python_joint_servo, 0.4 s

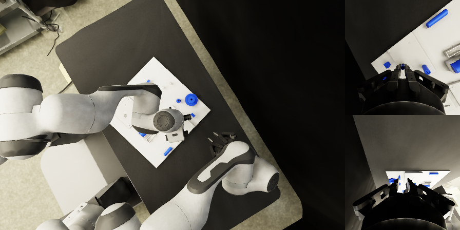R joints -5 45 -3 -79 36 104 7, 676 -209 129, -17 57 -81, -96 -27 1, 25. L joints -20 35 -7 -110 15 155 26, 594 -60 58, 19 -5 -98, -92 33 -20, 12. Camera 546 -74 1176, 3 4 -100, 85 -52 0
right.servo_j([-0.088, 0.778, -0.050, -1.383, 0.625, 1.815, 0.117])
right.gripper.move(0.025)
left.servo_j([-0.356, 0.606, -0.130, -1.925, 0.257, 2.713, 0.455])
left.gripper.move(0.012)

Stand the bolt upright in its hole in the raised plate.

left.servo_j([-0.357, 0.604, -0.128, -1.937, 0.260, 2.725, 0.452])
left.gripper.move(0.000)
